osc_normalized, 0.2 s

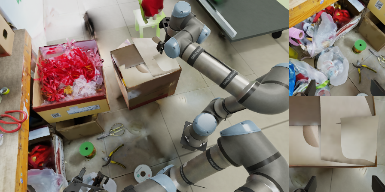R 321 -541 553, 14 -15 -98, -72 -69 1, 87. L 376 272 629, 49 -2 -87, -3 -100 0, 87. Camera 194 218 1299, 17 -48 -86, -94 -34 0

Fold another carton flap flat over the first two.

done
